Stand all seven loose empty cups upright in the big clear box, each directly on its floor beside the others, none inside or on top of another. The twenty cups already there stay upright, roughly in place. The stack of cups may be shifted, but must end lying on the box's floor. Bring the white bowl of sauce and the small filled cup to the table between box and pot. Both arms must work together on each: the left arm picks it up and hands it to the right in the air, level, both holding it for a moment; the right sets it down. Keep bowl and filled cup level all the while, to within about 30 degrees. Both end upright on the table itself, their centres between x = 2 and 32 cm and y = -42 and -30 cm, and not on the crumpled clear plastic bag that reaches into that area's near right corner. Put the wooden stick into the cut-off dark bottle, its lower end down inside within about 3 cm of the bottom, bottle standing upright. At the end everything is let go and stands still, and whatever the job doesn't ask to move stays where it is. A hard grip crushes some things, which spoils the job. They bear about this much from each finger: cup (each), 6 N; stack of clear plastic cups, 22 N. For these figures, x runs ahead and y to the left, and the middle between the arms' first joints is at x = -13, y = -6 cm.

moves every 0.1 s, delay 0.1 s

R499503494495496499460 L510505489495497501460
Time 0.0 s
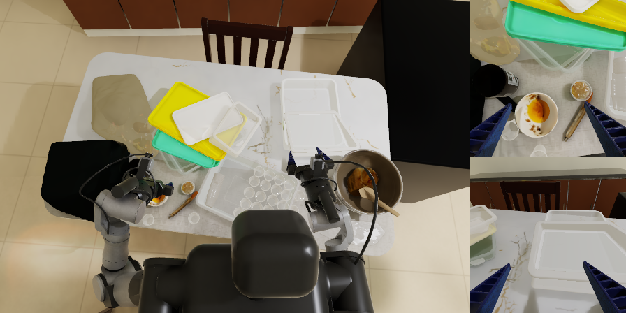C571 R561756347485527595599502515104e587745218 L425760318512584552597500478104e406736234

R499507489489491498460 L520510478490494502460
R500507484484487495467 L534515466481493502468e470468524
R500509480481484493486 L542519458473491502487e454442543
R500508478480482491495 L541524452473490504495e469447552
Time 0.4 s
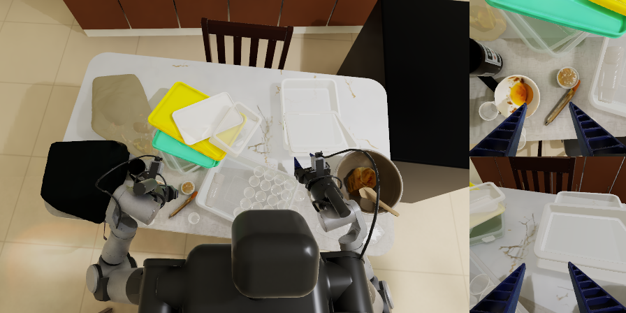C571 R560761339470550582595503532058e602738224 L438766306507595531599496491058e402730242

R501509478480482490500 L538525452476488506500e491464554
R502510479481482489500 L532522461483491504500
R502511479482482487500 L525519472490494502500
R501512478482482486500 L520517480493495500500e507501514
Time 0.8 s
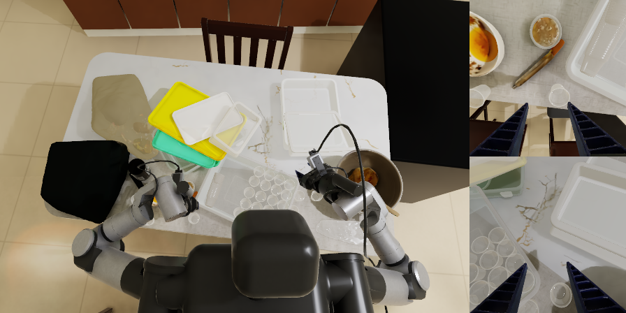C571 R560766329462576554583501556057e617724240 L452775290500600506600499508057e398719257

R500512478482482485500 L514514485493497500500e504497511
R501511479483482483500 L505507492496498501500
R500511480484481483500 L502502498
R500512480486482482500 Le494485506
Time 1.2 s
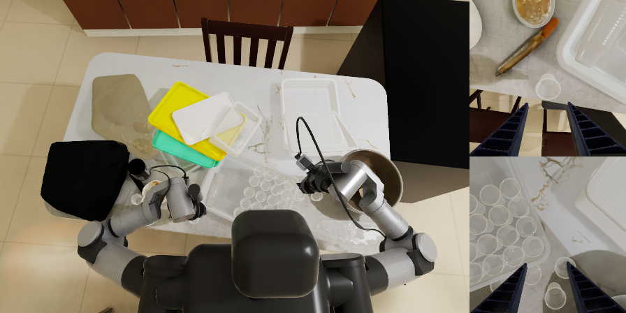C571 R560772319473594522564501577057e618716258 L455778286500600500599500511057e399718261

R500513479487483482500 Le492480508
R498512481490485485500e488487534 L498500500
R499511485492487487500e490485529
R502508489495490489500 Le494482506
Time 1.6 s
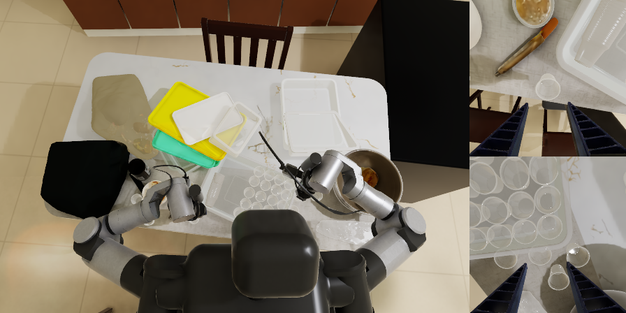C571 R561777311493600504546500589057e613713271 L456778286500600500599500511057e397714263

R499506492496493492500 Le492476509
R499503496498497496500e495493511 L498499500
Re500492506
R502499501
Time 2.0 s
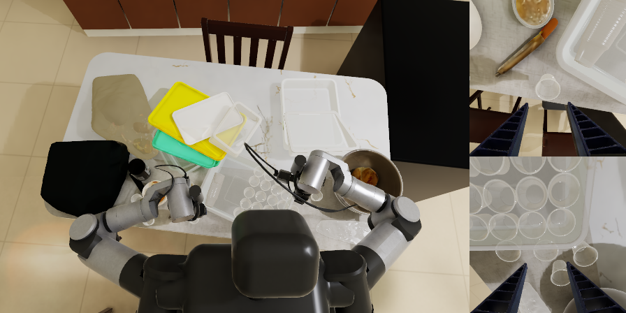C571 R561778309500600500541500591057e611711276 L456778286500600500599500511057e396711264

hold
hold
hold
hold
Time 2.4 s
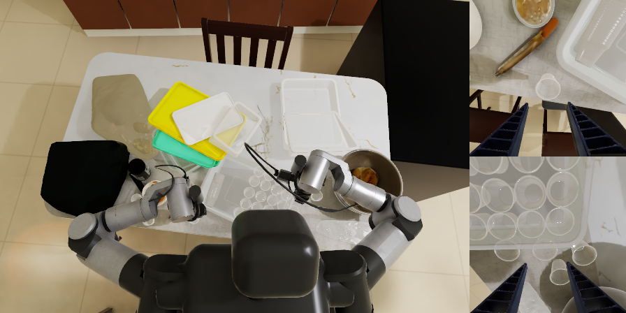C571 R561778309500600500541500591057e611710276 L455778286500600500599500511057e396710264

hold
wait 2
R500510499
R501519498
R500526495
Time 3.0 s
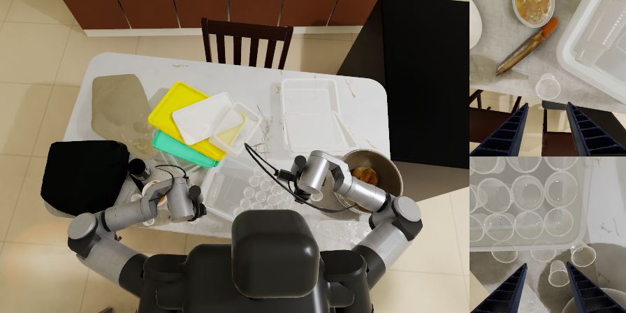C571 R561782309500600501541499591057e611711276 L455778286500600500599500511057e396710264

R500527495e500499500
R500523495499500500495e501496502
R503517498500500499495
R500509500500500500495
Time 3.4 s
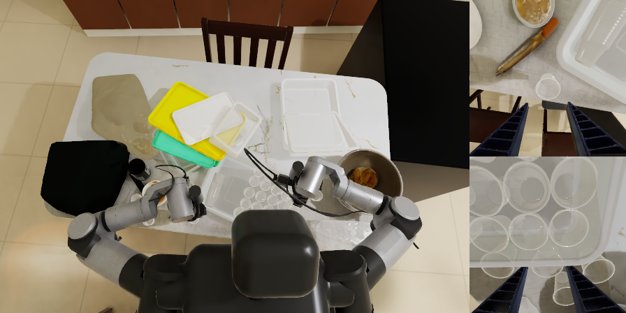C571 R561791308500600501541499591053e611711275 L455778286500600500599500511057e396710264

R499503498499500500495
R498501499499500500495
R498501499500500500495
R499500499500500500495e501496502
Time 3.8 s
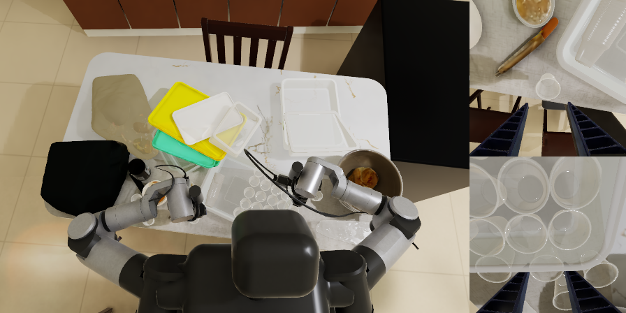C571 R561791308500600500541500591047e611712275 L455778286500600500599500511057e396710264

R500500499500499500495e501496502
R501500501500500500495
R499500500500500500495
R499501500500500500495
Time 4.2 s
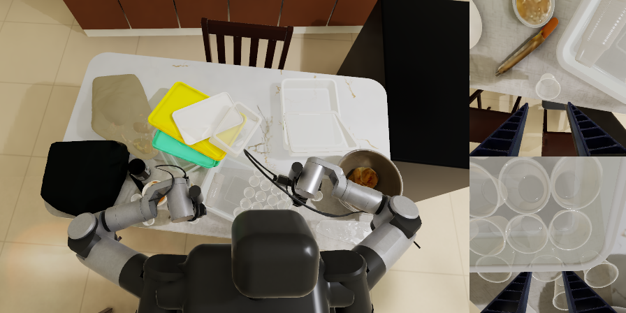C571 R561791308500600500541500591042e611711276 L455778286500600500599500511057e396710264

R499500499
R499500499
R500500500500500500509
hold
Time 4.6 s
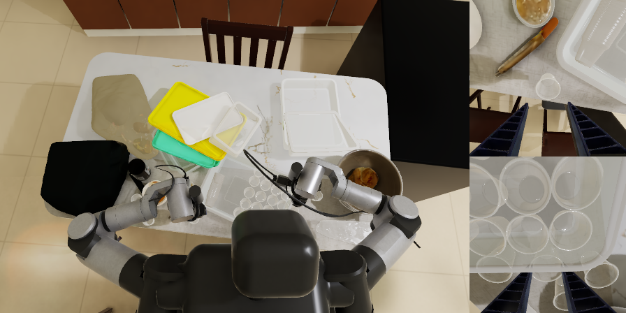C571 R561791308500600500541500591041e611711275 L455778286500600500599500511057e396710264

R505497497
R511494495
R509480496
R504468498
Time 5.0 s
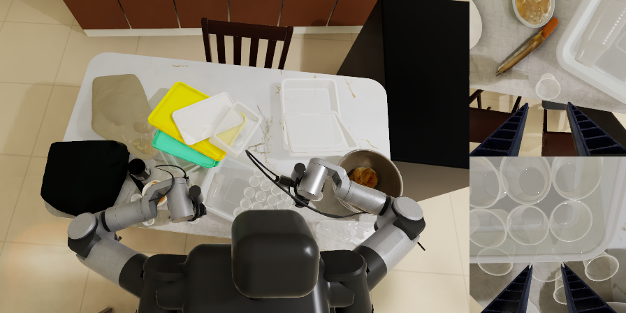C571 R564788305500600499541501591041e613707275 L455778286500600500599500511057e396710264

R497451503
R493441503
R468459508502501500500e482480530
R447483510502504500500e462493541
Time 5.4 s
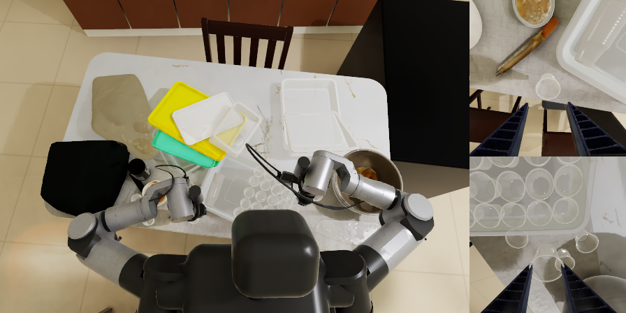C571 R558769306500600500543500590041e609702281 L455778286500600500599500511057e396710264

R436498507500503500500
R438502508500503499500
R437504508500504499500
R437504509500504500500e442495527
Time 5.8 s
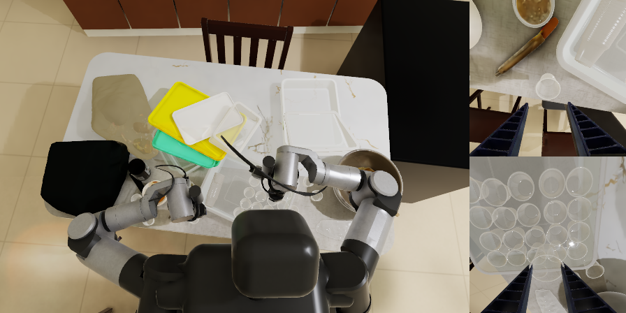C571 R531769308500600500548500587041e589702295 L455778286500600500599500511057e396710264

R440505508501504500500e444488521
R444505509501504499500
R452509507500503499500
R460512507501503500500
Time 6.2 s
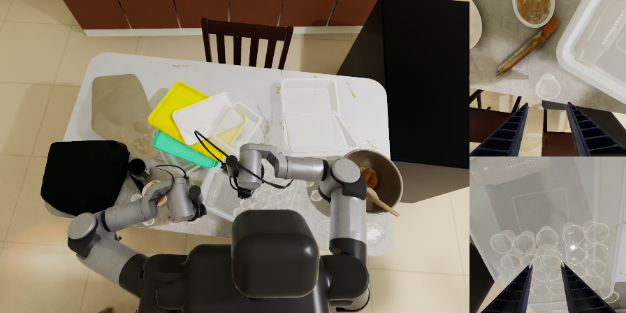C571 R507772310500600500553500585041e567701301 L455778286500600500599500511057e396710264

R474514504501503500500e473494502
R483514503e481492502
R494508504
R498502501
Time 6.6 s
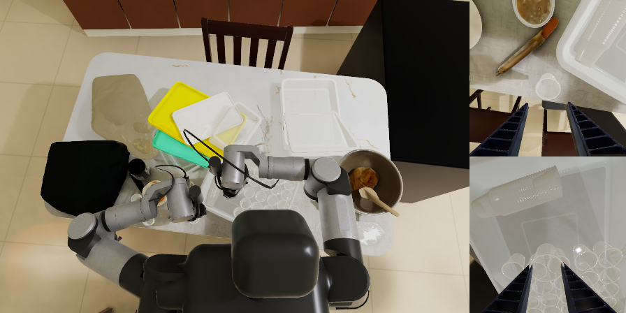C571 R498777311500600500555500583041e558701302 L455778286500600500599500511057e396710264

hold
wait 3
R499510500 L500510500
R498520500 L500519500
R500525498 L500524498
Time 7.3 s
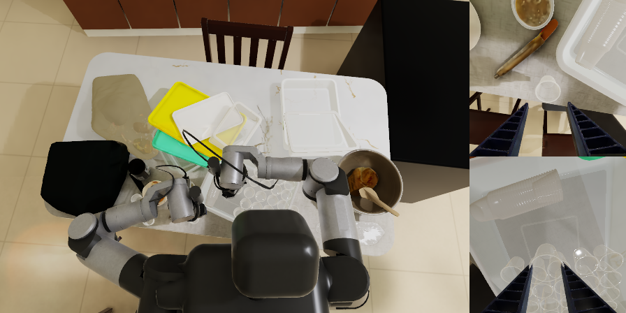C571 R498781312500600501555499584041e557702301 L455782286500600501599500511057e396711264

R501524499 L501526498e501503498
R501522499 L500522497499500500495e500501500
R501519499 L498517499500500500495
R501511499499501500514 L499509500500500500495
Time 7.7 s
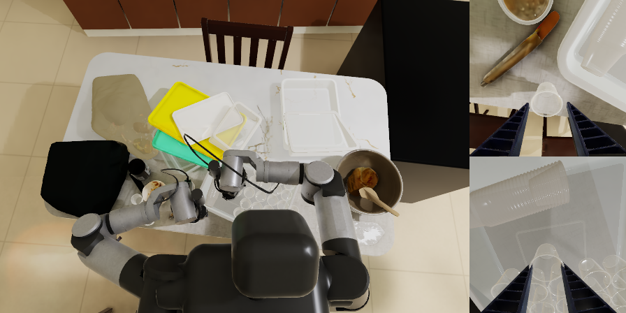C571 R498789312500600501555499584041e556706300 L456790286500600501599499511053e397712263

R501504499499501500508 L499503498499500500495
L500501499500500500495
L499501500500500500495
L500501500500500500495
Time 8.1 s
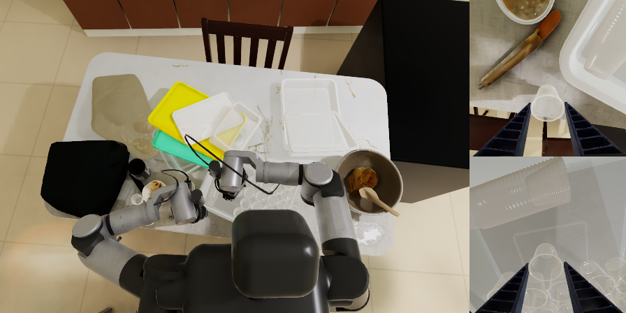C571 R498790312500600500555500583050e556707300 L456791286501600500599499510047e397713263

L500500500500500501495
L500500500500500501495
L500500501500500500495
L500500501500500500495
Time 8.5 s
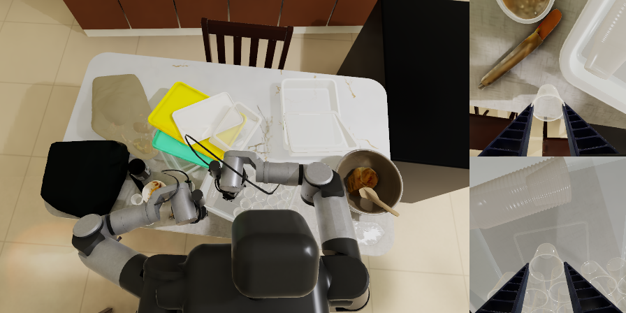C571 R498790312500600500555500583050e556707300 L456791285500600500599500510041e397713263

hold
R500484500 L500486500
R500469500 L500471500500500500509
R516457505501500500506 L503453503500500500500
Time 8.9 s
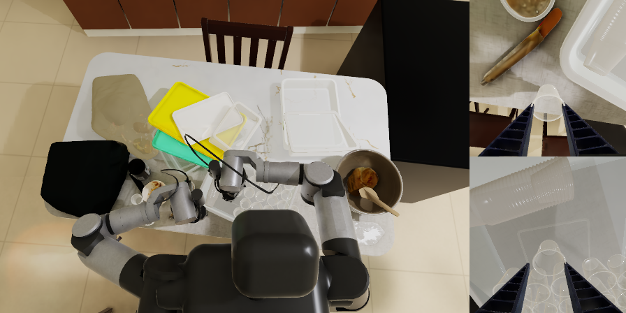C571 R498784311500600499556501583050e559704301 L456786285500600499599500511041e397710265

R532454506501500499506 L505441503
R550472510 L519455507502515499500e512476531
R560491510 L531475509503529499500e524486538
R568501508e562489488 L541492507501535500500
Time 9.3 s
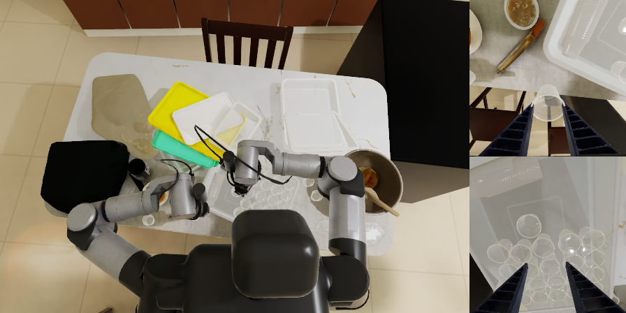C571 R517773315500600500555500583055e574697301 L463768286501600500600499490041e402704275

R566500507e559487483 L546501508501538500500
R567501507 L546505513500538500500
R566501507 L544505518500537501500e546491532
R563502507 L538506524501537501500e540483527
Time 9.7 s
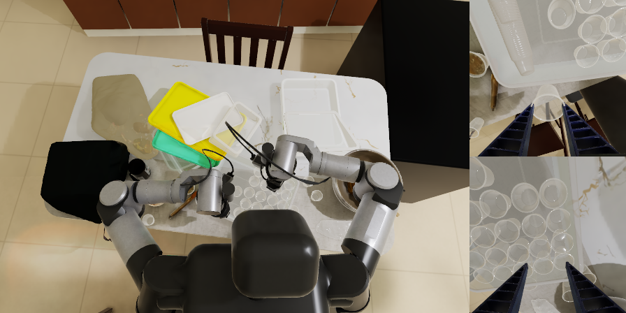C571 R544773319500600500555500584055e597693294 L482769292501600500578499438041e419705289

R561503507 L533506528501537501500
R552507506 L528507532500536501500
R544511505 L525507533500536500500
R531513503 L523507537500536500500e526486510
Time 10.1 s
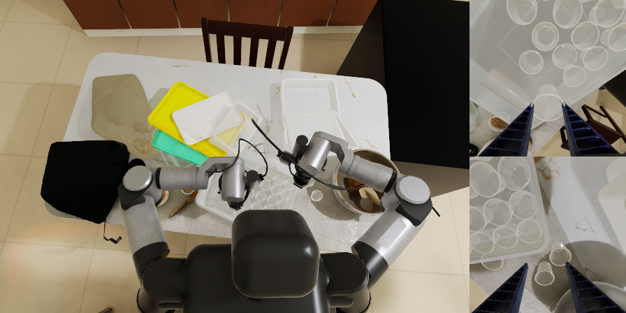C571 R566776322500600500555500584055e610690285 L495772304500600500531500405041e434701297

R524512503 L522507540500536500500e528486509
R512507501 L520507542501534501500
R507502500e503504496 L519508540501532501500
R502500500e502504497 L516506534501527500500
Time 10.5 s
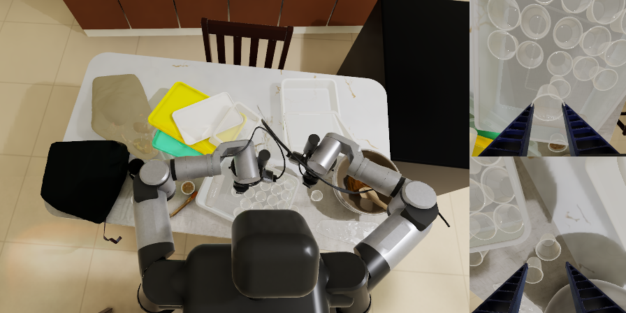C571 R571779323500600500556500583055e613690282 L504775321500600500476500403041e445698300

L513505530500522500500
L510504522500517500500
L508503516500512500500
L504502508500506500500
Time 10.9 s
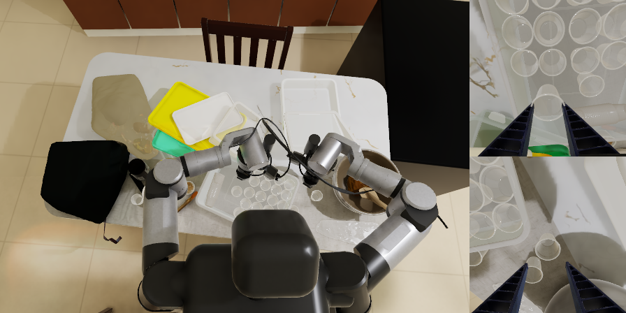C571 R571779323500600500556500583055e613691282 L508777331500600500450500413041e452697301

L502500502
L500500500
hold
R500509500 L501510500500505501500
R500518500 L501519500500509501500
